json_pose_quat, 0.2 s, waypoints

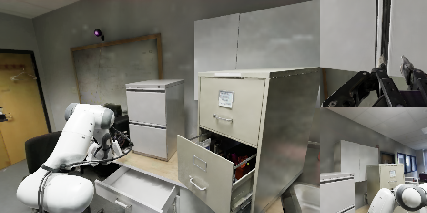R 665 361 286, 97 -4 25, 25 2 -97, 31. Camera -171 -547 806, 81 53 -24, 54 -84 -4
{"arm": {"position": [0.665, 0.361, 0.286], "rotation": [0.554, -0.417, 0.449, -0.563], "gripper": 0.031}}

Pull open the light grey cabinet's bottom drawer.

{"arm": {"position": [0.717, 0.396, 0.316], "rotation": [0.604, -0.358, 0.382, -0.601]}}
